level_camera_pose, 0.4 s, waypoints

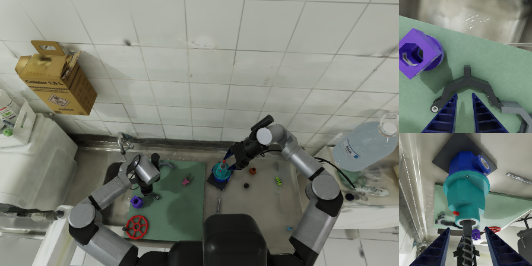R 118 984 373, -50 86 -10, 22 1 -98, 51. L -284 1094 291, -24 97 -2, -21 -3 98, 23. Camera 1170, -1 88 48, 100 1 0
R530746343450586490522501402051 L429773323476597498479497598023

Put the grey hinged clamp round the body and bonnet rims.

L424777323475597495477499597023
